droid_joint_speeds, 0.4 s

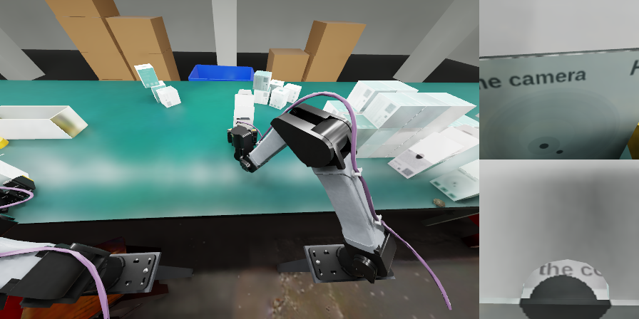R joints 39 139 72 56 43 6, 511 -47 61, 99 -8 -13, -8 -100 2, 81. L joints 73 138 61 67 35 4, 241 798 39, 78 61 -14, 62 -78 2, 92. Camera -12 -5 466, 64 -4 -76, -4 -100 2

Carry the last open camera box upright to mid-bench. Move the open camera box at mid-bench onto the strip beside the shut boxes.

[0.00, 0.00, 0.00, 0.00, 0.00, 0.00, 0.19, -0.07, 0.02, 0.06, -0.03, -0.19, -0.02, 0.00]
